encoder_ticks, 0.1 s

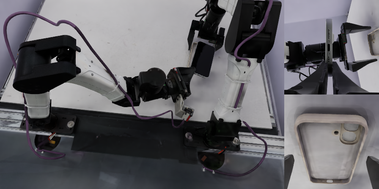R joints 3 130 102 -62 0 14, 401 -275 30, 1 1 -100, -18 -98 -2, 94. L joints -76 114 55 50 -10 91, 193 -202 161, 40 -90 -15, -1 16 -99, 8. Camera -149 -63 699, 41 4 -91, 10 -99 0
2077,3523,3208,1344,2047,2203,94,1180,3341,2676,2613,1932,3088,8

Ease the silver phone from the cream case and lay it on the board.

2074,3544,3202,1322,2052,2204,95,1180,3341,2676,2613,1932,3088,0
